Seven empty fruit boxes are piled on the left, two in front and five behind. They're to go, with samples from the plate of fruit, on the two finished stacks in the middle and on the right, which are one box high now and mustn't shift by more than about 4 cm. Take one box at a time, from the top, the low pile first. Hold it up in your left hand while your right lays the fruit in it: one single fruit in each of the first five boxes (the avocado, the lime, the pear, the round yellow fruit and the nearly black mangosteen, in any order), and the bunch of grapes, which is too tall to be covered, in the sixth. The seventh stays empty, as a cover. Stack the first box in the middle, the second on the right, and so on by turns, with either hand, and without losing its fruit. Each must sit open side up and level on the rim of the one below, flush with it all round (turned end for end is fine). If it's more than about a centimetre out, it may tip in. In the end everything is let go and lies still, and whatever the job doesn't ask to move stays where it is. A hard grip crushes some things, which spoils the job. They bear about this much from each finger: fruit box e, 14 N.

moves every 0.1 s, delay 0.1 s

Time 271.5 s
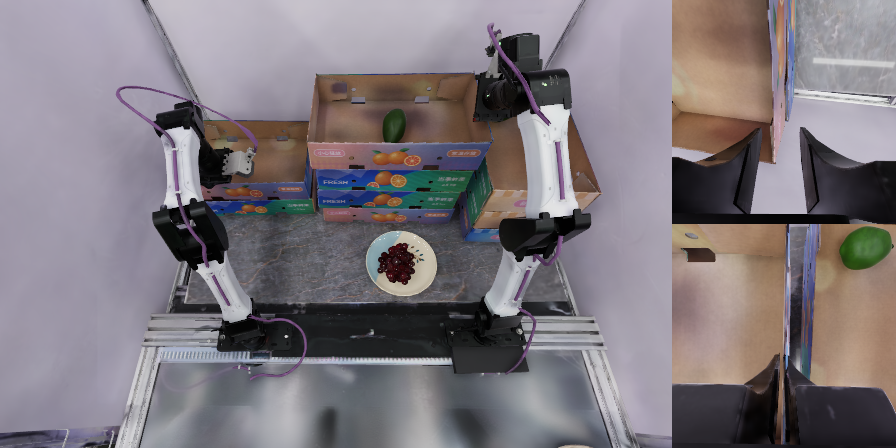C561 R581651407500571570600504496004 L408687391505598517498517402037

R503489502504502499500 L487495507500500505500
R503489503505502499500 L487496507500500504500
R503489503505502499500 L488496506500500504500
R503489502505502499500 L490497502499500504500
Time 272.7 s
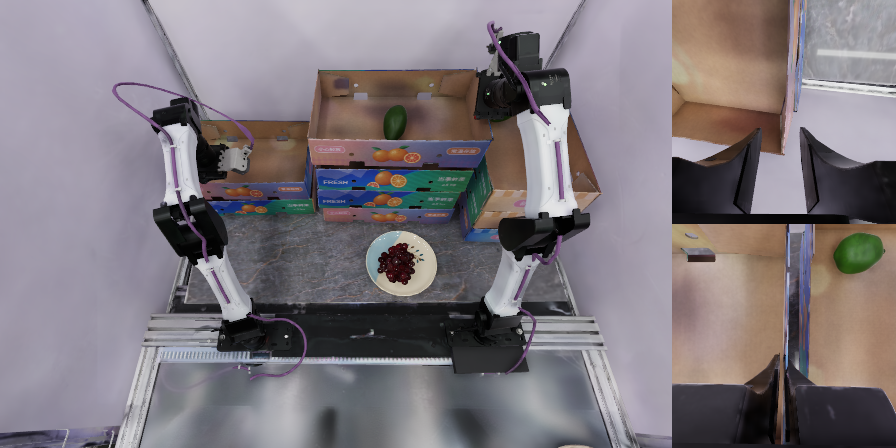C561 R582649408502569572600503494004 L404686394500598519497519402037

R500496498
R500497497
R500497497
R500498498
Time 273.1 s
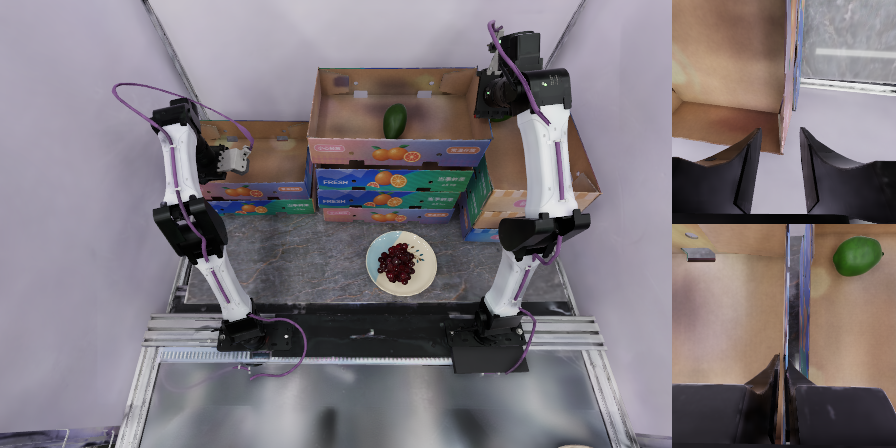C561 R582649408502569573600503494004 L403686394500598518497518402037

hold
R500503501
R500504501
R500503501
R500503501
R500503501
R500503501
R500503501
R500506503
R501509505
R501513507499499501500
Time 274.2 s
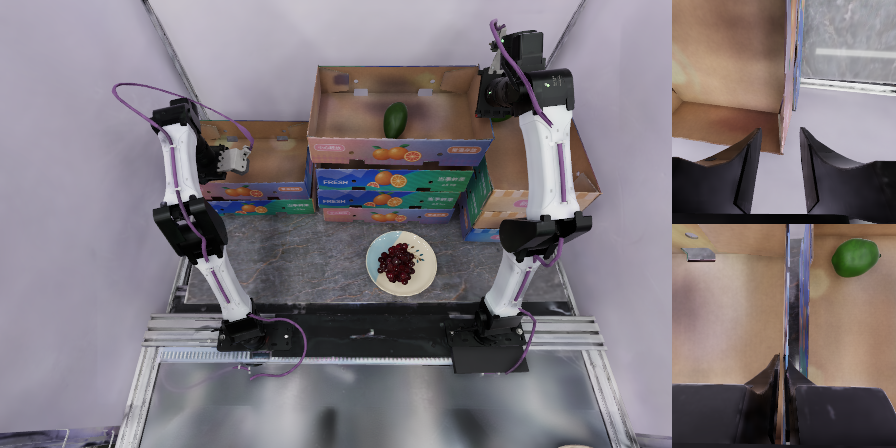C561 R582648408502568573600503494004 L403686394500598518497518402037

R501513508
R502507507
R502499506504499502500
R503495503504499501500
